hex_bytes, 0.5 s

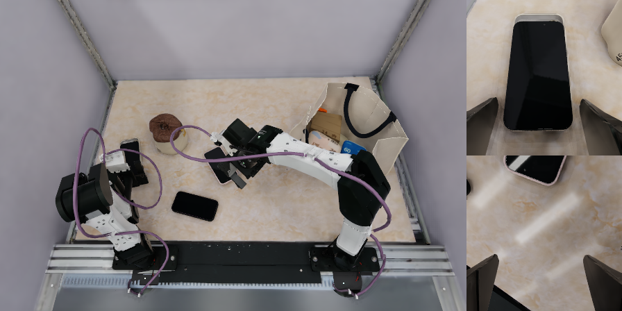R 13 837 403, -27 94 23, 65 0 76, 86. L -408 917 469, -20 28 94, 98 0 20, 86. Camera 955, -3 87 49, 100 4 0

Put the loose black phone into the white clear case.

8008008008008008000007B27FB8118007F8800002
